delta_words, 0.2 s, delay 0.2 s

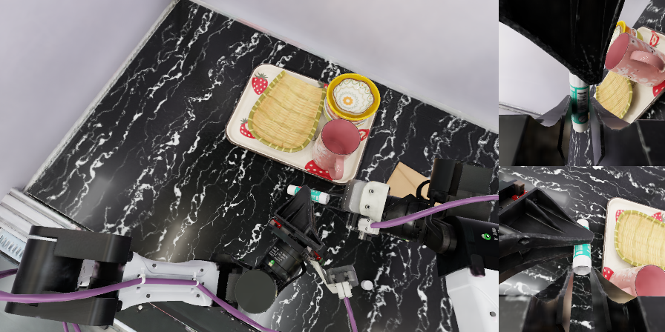R 139 543 118, -83 43 35, 26 -26 93, 18. L 104 561 126, 64 -7 76, 37 90 -23, 19. Camera 766, 0 95 31, 100 0 0

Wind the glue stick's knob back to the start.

R up 2 away 4 tipaway 1 tipright 1 close 18 L right 1 up 1 ccw 1 close 19
